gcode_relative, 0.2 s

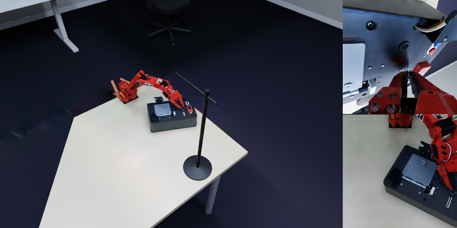R 325 137 92, 61 29 -74, 10 90 43, 0. Camera 1100 -510 1074, -56 42 -71, 61 80 0

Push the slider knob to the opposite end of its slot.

G91 G1 X-0.5 Y0.8 Z-1.1 A-0.1 B0.3 C0.0 S0.2
